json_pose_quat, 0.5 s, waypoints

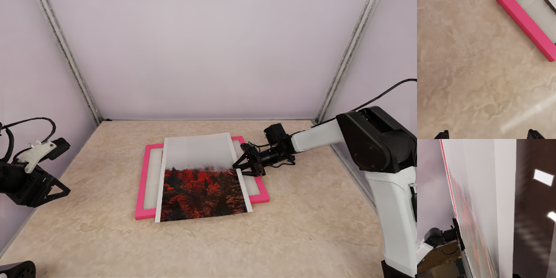R 384 -101 40, -13 92 -37, -1 -37 -93, 30. L 204 383 183, 44 -24 -86, -50 -87 -1, 54. Camera -86 3 579, 77 0 -64, 0 -100 0
{"right": {"position": [0.384, -0.101, 0.040], "rotation": [0.560, -0.826, -0.034, 0.056], "gripper": 0.030}, "left": {"position": [0.204, 0.383, 0.183], "rotation": [0.063, 0.932, -0.252, 0.254], "gripper": 0.054}}

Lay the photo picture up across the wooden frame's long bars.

{"right": {"position": [0.386, -0.118, 0.061], "rotation": [0.413, -0.909, -0.051, 0.026], "gripper": 0.038}, "left": {"position": [0.204, 0.382, 0.183], "rotation": [0.063, 0.933, -0.251, 0.251]}}
